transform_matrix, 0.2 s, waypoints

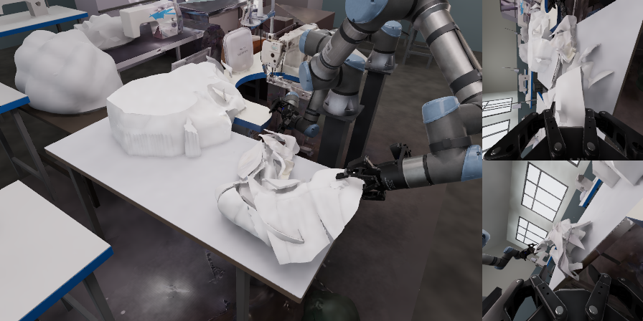R 193 423 20, -38 92 -2, 47 18 -86, 88. L -205 866 204, 83 9 -55, -54 -13 -83, 53. Camera -351 1600 810, 44 -66 -61, -83 -56 1
right matrix: 0.796 0.471 -0.381 0.193 0.338 0.177 0.924 0.423 0.503 -0.864 -0.018 0.020; gripper: 0.088
left matrix: 0.145 -0.542 0.828 -0.205 -0.987 -0.133 0.086 0.866 0.064 -0.830 -0.555 0.204; gripper: 0.053

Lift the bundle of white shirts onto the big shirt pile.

right matrix: 0.796 0.464 -0.388 0.192 0.338 0.191 0.922 0.420 0.502 -0.865 -0.004 0.012
left matrix: 0.145 -0.543 0.827 -0.204 -0.987 -0.134 0.085 0.866 0.065 -0.829 -0.556 0.204; gripper: 0.022
